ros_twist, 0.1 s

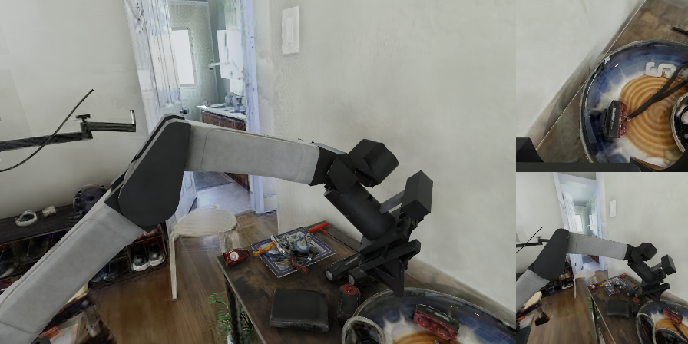R 589 -118 95, 46 -56 -69, -84 -53 -12, 54. Camera 218 -370 438, 40 86 -33, 90 -44 -6

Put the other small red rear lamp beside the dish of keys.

twist: {linear: {x: 0.015, y: -0.022, z: -0.013}, angular: {x: -0.02, y: -0.01, z: -0.09}}
gripper: {position: 0.054}
